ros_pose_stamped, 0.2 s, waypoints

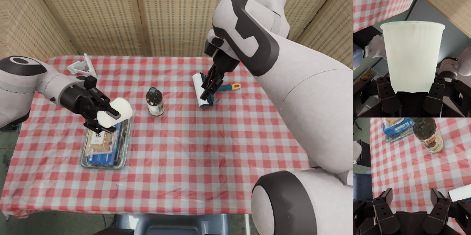R 584 -107 226, -41 41 -81, 86 -10 -49, 65. L 426 165 302, -48 -88 -6, 50 -32 80, 50. Camera 235 -27 863, 36 2 -93, 5 -100 0
right_pose: {position: {x: 0.5836, y: -0.1067, z: 0.2262}, orientation: {x: -0.742, y: -0.597, z: 0.035, w: 0.303}}
right_gripper: {position: 0.0648}
left_pose: {position: {x: 0.4262, y: 0.1647, z: 0.3019}, orientation: {x: 0.726, y: 0.051, z: -0.368, w: 0.579}}
left_gripper: {position: 0.0499}

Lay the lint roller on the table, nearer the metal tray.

right_pose: {position: {x: 0.6191, y: -0.1294, z: 0.2051}, orientation: {x: -0.725, y: -0.643, z: 0.019, w: 0.246}}
right_gripper: {position: 0.0650}
left_pose: {position: {x: 0.4553, y: 0.1575, z: 0.3066}, orientation: {x: 0.722, y: 0.114, z: -0.391, w: 0.559}}
left_gripper: {position: 0.0496}
